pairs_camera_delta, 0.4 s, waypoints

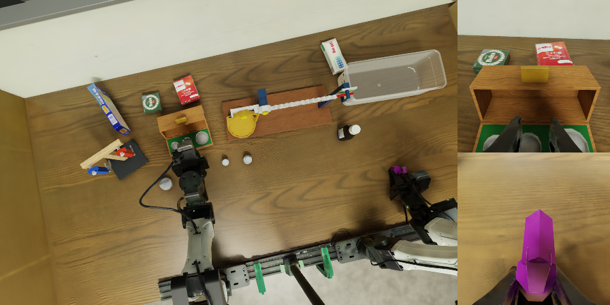R 584 67 917, -19 -83 52, 98 -22 1, 24. L -133 -28 822, -26 -85 45, 96 -28 2, 17. Camera 935, -1 -9 -100

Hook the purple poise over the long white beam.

R: position x=-4 y=-3 z=-35 rotation rx=-1.0 ry=-0.3 rz=+0.3 grip=-24 | L: position x=+0 y=+0 z=+0 grip=-1
